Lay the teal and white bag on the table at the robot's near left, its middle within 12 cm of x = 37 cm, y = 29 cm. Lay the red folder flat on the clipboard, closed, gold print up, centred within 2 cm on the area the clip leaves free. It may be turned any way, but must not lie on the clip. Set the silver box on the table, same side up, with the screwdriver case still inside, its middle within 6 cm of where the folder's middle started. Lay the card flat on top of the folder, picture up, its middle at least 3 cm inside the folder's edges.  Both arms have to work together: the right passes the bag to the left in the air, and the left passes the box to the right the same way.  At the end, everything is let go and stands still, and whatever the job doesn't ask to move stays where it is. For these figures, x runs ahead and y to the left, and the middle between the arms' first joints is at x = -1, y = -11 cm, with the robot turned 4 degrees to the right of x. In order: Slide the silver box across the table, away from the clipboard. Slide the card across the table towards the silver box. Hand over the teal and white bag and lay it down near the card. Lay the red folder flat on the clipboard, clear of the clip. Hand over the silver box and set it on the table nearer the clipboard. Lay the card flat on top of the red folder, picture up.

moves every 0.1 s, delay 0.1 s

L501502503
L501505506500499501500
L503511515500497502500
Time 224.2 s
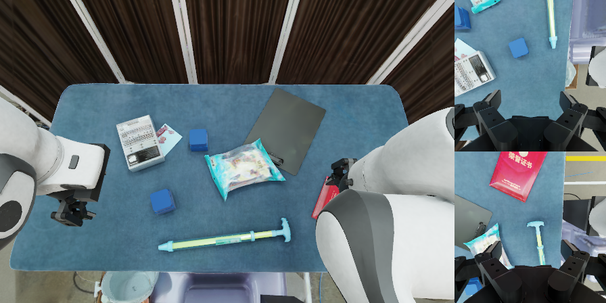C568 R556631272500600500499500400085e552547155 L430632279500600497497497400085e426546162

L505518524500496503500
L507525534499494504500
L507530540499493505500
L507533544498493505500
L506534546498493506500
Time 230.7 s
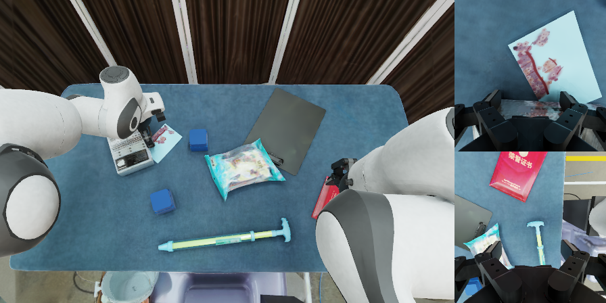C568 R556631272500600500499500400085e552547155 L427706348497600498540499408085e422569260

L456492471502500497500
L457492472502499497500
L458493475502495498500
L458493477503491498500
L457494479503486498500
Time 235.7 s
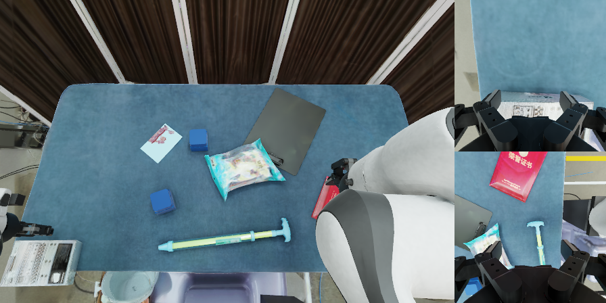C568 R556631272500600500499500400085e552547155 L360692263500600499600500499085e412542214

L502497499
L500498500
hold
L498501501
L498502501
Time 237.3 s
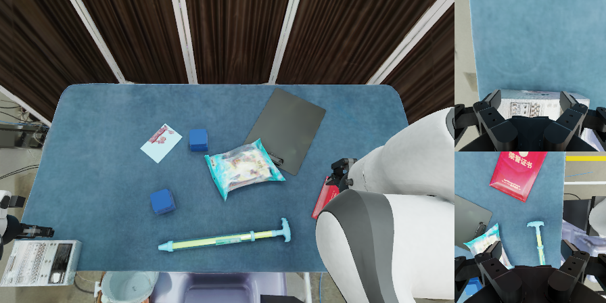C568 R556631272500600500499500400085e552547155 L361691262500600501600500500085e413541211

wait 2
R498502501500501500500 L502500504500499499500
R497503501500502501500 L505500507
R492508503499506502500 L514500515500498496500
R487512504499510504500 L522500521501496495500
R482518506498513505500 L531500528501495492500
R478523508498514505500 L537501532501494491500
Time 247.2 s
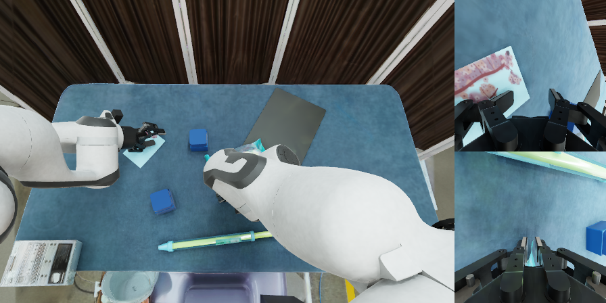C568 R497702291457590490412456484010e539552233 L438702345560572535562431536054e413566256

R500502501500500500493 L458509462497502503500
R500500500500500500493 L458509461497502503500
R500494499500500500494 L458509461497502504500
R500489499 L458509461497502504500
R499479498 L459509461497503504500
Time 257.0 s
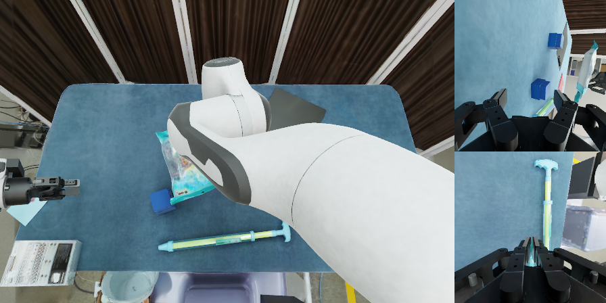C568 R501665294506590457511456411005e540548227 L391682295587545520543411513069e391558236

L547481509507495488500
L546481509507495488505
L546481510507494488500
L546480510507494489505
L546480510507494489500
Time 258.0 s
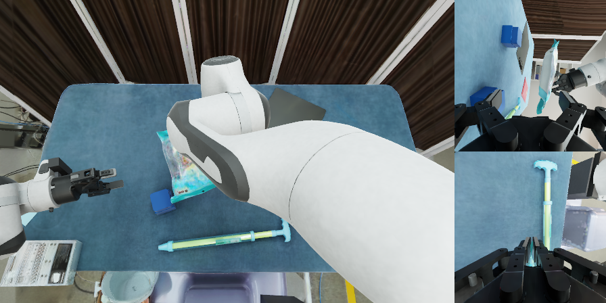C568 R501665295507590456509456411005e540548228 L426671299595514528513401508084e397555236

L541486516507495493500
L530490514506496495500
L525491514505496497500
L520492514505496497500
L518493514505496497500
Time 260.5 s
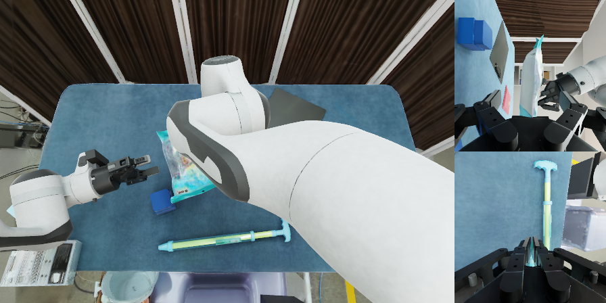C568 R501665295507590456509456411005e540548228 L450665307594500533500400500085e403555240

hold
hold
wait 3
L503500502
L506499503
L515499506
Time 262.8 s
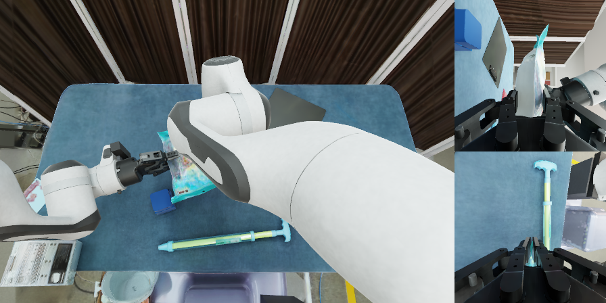C568 R502665295507590456509456411005e540548228 L466665313594500533500400500032e408556243

R499500500500499500540 L501499501500500500468
R499500500500499500540
R499500499500499500540
R500500500500499500534
R501500500500500500526
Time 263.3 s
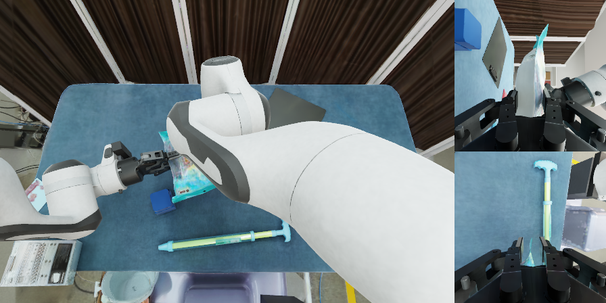C568 R501665294507590457510456411028e540548228 L466665313594500533500400500032e409556243

R501500500500500500518
R501500500500500500510
hold
hold
hold
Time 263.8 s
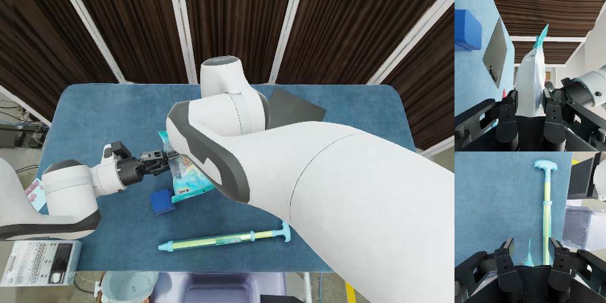C568 R501665295507590457510456411050e540548227 L466665313594500533500400500032e408556243

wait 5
R503499500
R505498500
R513495501 L499500499
R519493501 L497500499
R528492501499503500500 L490502498
R534491501499505501500 L484504496499500502490
R539495501498511501500 L472507493499501503490
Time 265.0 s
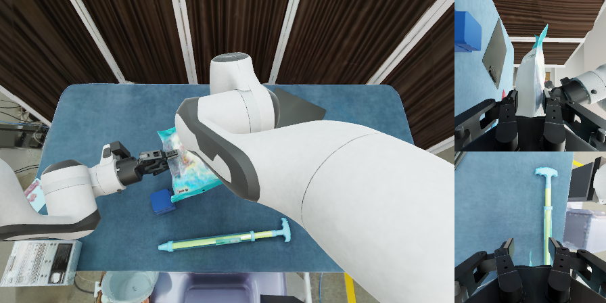C568 R507663296506590457509457410050e542547227 L465665314594500534500400500032e408556243

R540500501497516502500 L464510490499501504490
R539505501496522503505 L457511489498502505490
R535509502496526505505 L454511489498502505490
R533511503497528505505 L454511489498502505490
R532513505498530504500 L455512490498502504490
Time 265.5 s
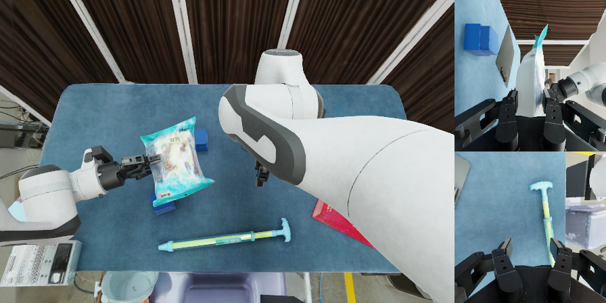C568 R524664298495589455491455411055e547546226 L451668311594505535505400501032e404556241

R530513506498530504500 L456512490497502504490
R530514507497531504500 L457514490497503504490
R529514508497531504505 L456515490497503504490
R530515510497531504505 L456516491497503504490
R530517511497530504505 L456517491497502504490
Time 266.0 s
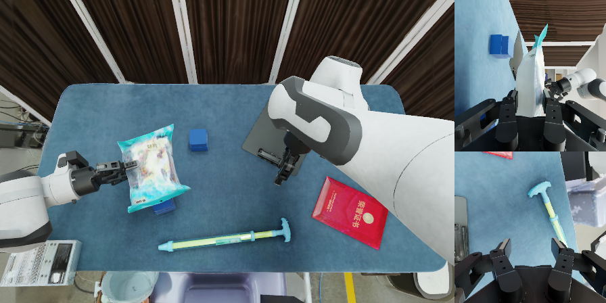C568 R539668301476588459464453420060e552546227 L433671307593512535512401503032e399556239

R531518512497530504500 L456518491497502504490
R531518512496530504505 L456519491497503503490
R531518513496531504500 L455519491497503503490
R532518514496531504500 L454519492497503503490
R532518514496530504500 L454519492497503504490
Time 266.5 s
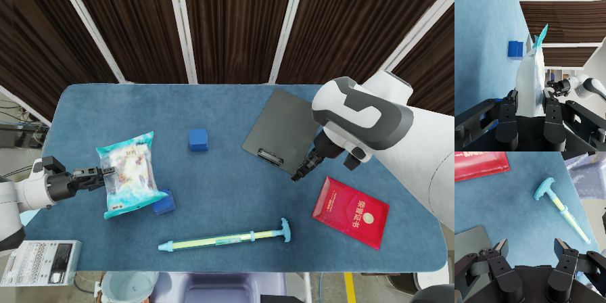C568 R553672304459586469441449438067e558548229 L416675304592518535518402505032e394558238

R533518515496530504500 L454519491497503504490
R533518515496530504500 L455519491497503504490
R533518516496530505506 L456519491497503503490
R534518516497530505506 L457519492497503503490
R535518517497530505506 L463518493497503502490
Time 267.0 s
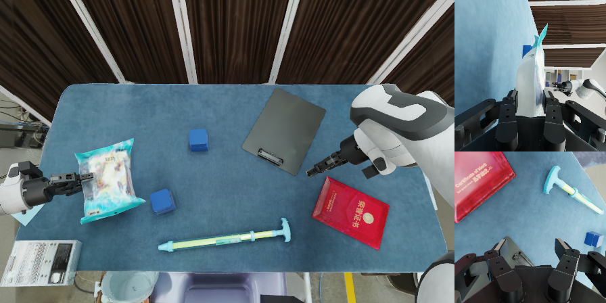C568 R568677307447583483425445463071e563550231 L399679300591524535524403506032e389562238

R535519518496530505500 L470516494497503502490
R536518518496530505500 L481513496498503501490
R536518519496530505500 L490511498498503500490
R537518521496530505505 L496509498498503500490
R538518521496530505505 L499508498498503500490
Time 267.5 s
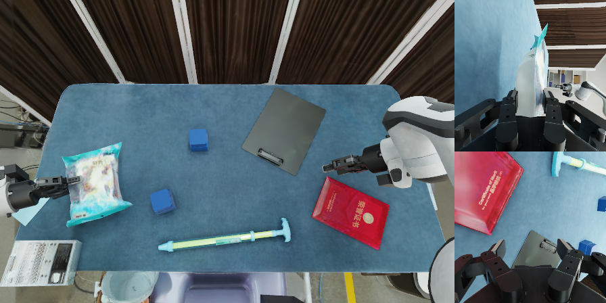C568 R582682309440580502420441492076e569552234 L390682299590527534526404507032e385565238

R537518522497528505506 L500507498498503500490
R534517521497526504500 L500507498498502500490
R528515520497522504500 L500507498498502500490
R523513519497518504500 L500506498
R519511518498515504500 L500505499
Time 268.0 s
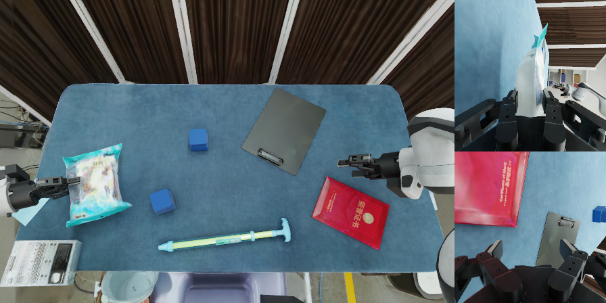C568 R595686312441579518423438518082e573555236 L389683298590527533526404508032e385565239

R516510517498513503500 L500503500
R514510516498512503500
R512509516498511503500
R509508515499509503500
R510508514499508503500
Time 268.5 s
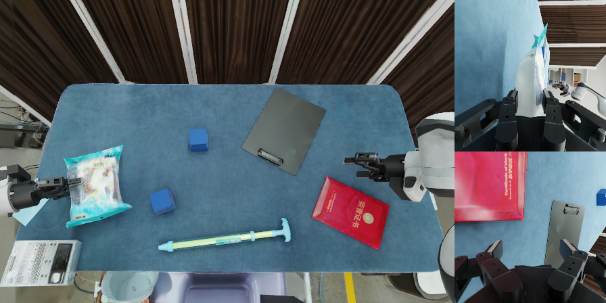C568 R600687314442578525427437528082e575556237 L389684298591527532526404508032e384566240

R510508514499508502500
R511508514499508502500
R509508514499507502500
R506507513499505503500
R504506513499504502500
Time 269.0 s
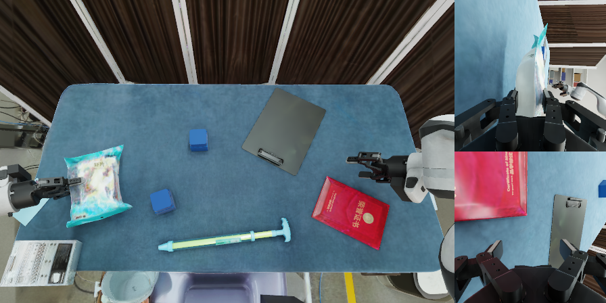C568 R603688315444578528429437532082e576557238 L389684298591527532526404508032e384566240

R503506513499504502500
R502506513499503502500
R502506513499503502500
R502506511500502502500
R500505508
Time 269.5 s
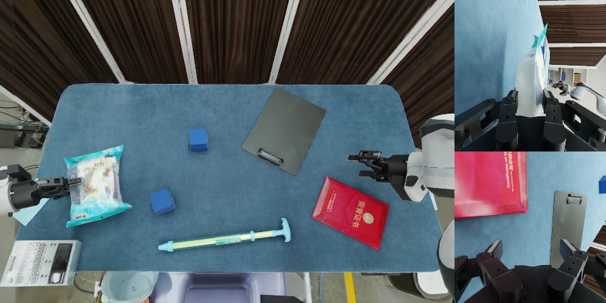C568 R604689316444578529431437535082e576558239 L389684298591527532526404508032e384566240

R498502504
R498499502
R498497500
R499496499
R499496498
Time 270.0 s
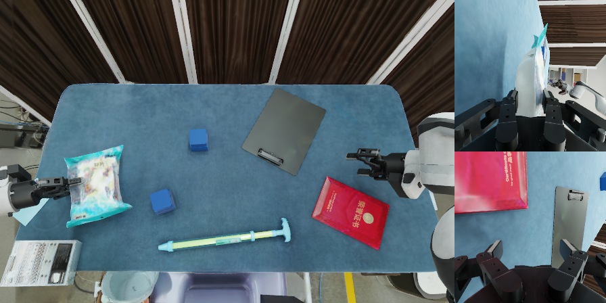C568 R604691318443577529431436535082e577560241 L389684298591527532526404508032e384566240

R500497498
R500497498
R500497498
R499497498
R499498499
R499498499
R499498499
R499498498
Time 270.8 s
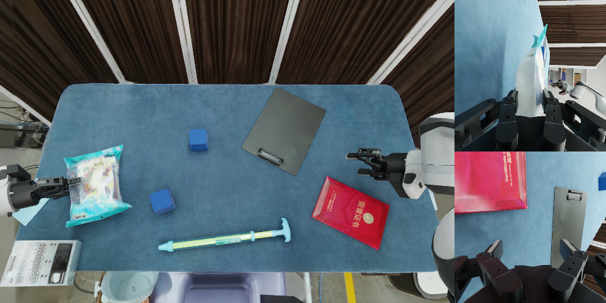C568 R604690318443577529432436535082e577560240 L389684298591528532526404508032e384566239

R499499498
R498500498
R498501497
R498501497
R499501498
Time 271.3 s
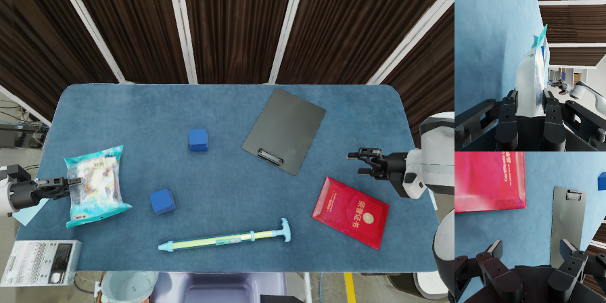C568 R604690318443576530432436535082e577559240 L389684298591527532526404508032e384566239

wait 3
R500503500 L500503501
R500506499 L500506501
R500515499 L500514502
R501523499 L500523503
R502530499 L500530504499500503490
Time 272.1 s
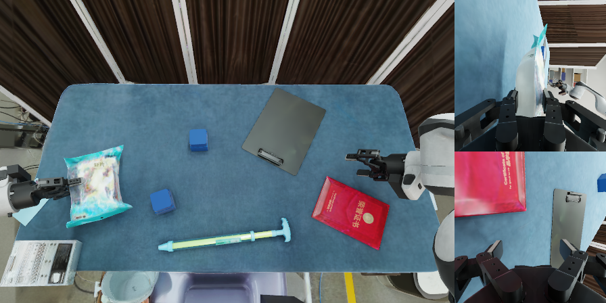C568 R603690317442576529432435535082e577560240 L390684298591527532526404508032e384566240

R503537500 L500536505499500505490
R502535497 L501534507498501511514
R501531495 L501530508498501516500
R499522492 L502523507497501520529
R497514490 L502516505496501523523
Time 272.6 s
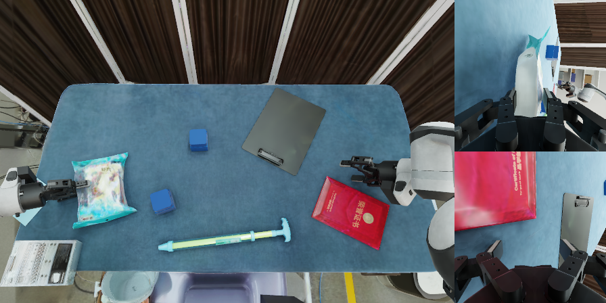C568 R601699314441576529432435535082e579562243 L390694299588538530536407513041e385567242

R496508488 L499509501497500521527
R494507484 L495503498497499518518
R492506481499499498500 L488499494498499512510
R491505479 L482499491499499507500
R491505478499497498500 L478491490499499504500
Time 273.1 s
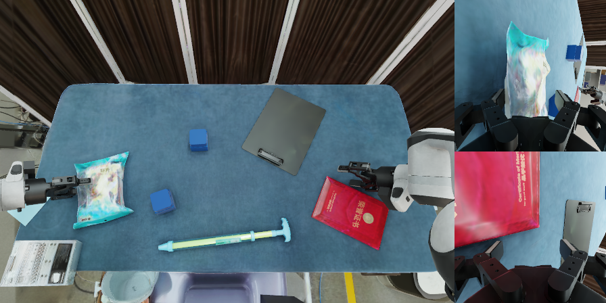C568 R600700311441576529432435534082e578561242 L389696299578556528554417516072e393561241

R491506477499496498500 L477484490499500503500
R491506476499495498500 L479471491
R491507475498494498500 L482460492499500501500
R494507479498495498500 L487463494
R494507478498495498500 L486466487499497500500
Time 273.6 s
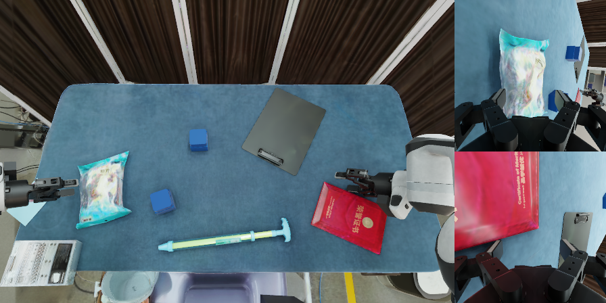C568 R596699305440575527431434530082e578559239 L381688296576559528556419517072e394557236

R493507477498495498500 L486470480499495500500
R493507475498494498500 L483479468499492500500
R492507473497494499500 L481484460499490500500
R492507472497494499500 L480489455499488500506
R492507471498494499500 L480491454498487500506
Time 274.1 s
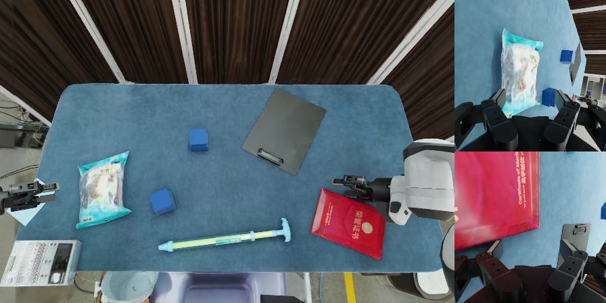C568 R593699300439576524429435526082e577557238 L375679288573559534555420523073e397551227

R492506471498494499500 L481492455498487500506
R492506471498494499500 L481492456498488501500
R492506471498493499500 L480492457498488501500
R492506472498493498500 L479492457498487501500
R492506472498493498500 L479493457498487502505
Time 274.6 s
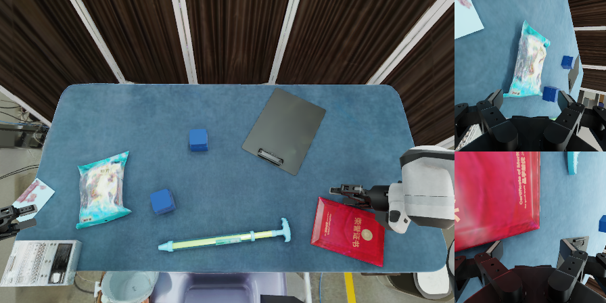C568 R590700294438576521428435522082e576556236 L368676273567559544550419532079e399547219

R492505472498494499500 L479494456498486502505
R492506472498494498500 L482498456499485501500
R492506472498494498500 L485502456500484501500
R493506472498494498500 L491508455501482500500
R493506472498494498500 L494512454503481500500
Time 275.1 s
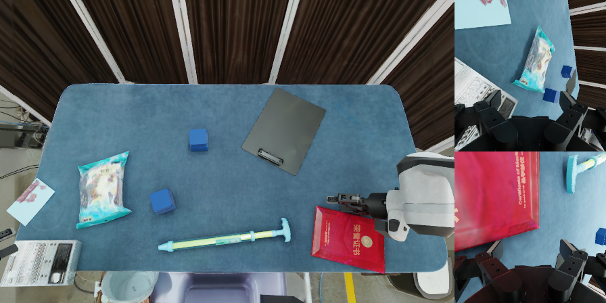C568 R586699286436575516426434516082e575554233 L361674256558559557541419542084e400544209

R493506472497493498500 L497515455505480500500
R493506472497493498500 L497517456506479500500
R493507472498493498500 L497518456507478500500
R493507473498494498500 L496519456506478500500
R494506472498494498500 L495520455506478500500
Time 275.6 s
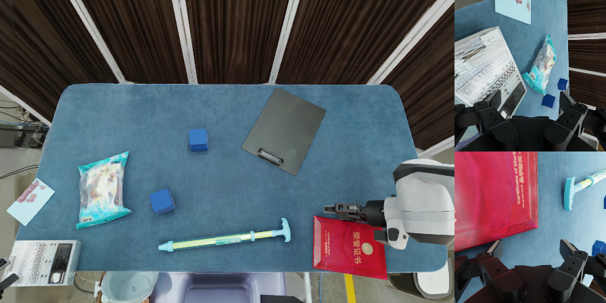C568 R583699279435575512426434511082e575552231 L362678239543553573526415546084e399544202

R494506472498494497500 L495521455506478499500
R493506472498494497500 L494520457507480499500
R493506472498493497500 L494520458506481499500
R493506473498493497500 L494519466505486499500
R494506474498494498500 L494517473503489500500
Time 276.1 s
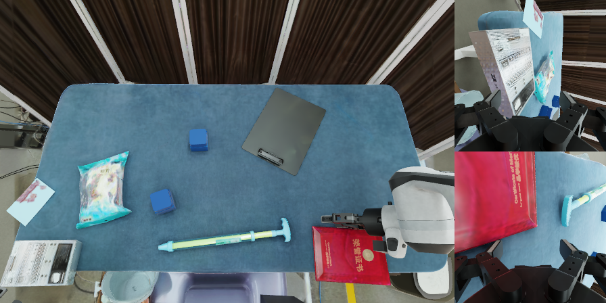C568 R580699272435575507425434507082e574550228 L363682224523546586511411544084e394546198

R496505478498495498500 L494513483502494501500
R497504481498496497500 L493510490501497501500
R500497487498499497500 L492508494
R503490492498502497500 L491507495
R507480495499507498500 L491507495
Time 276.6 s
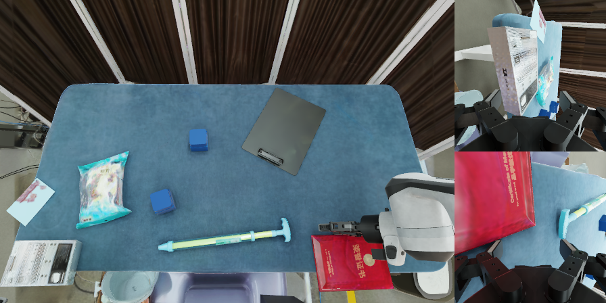C568 R577699267434575505425434504082e573549226 L364684219518544588506410543084e390548198

R511473496499511499500 L491507495
R513474487501516501500 L492507495
R513477478502520504500 L495506496
R514484467504524506500 L497504497
R514490461505527508500 L499502499
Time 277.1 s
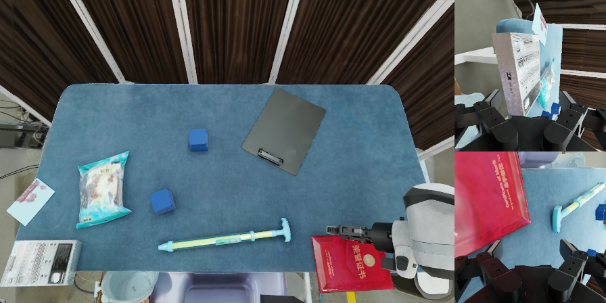C568 R580693264435575513426434512082e571545217 L362686218517544588508410543084e387549198

R514494459507527509493
R514496459508527509493 L500498502
R515497460508526509492 L500498502
R516497461508526508500 L500498501
R517498461508526508495 L500498501
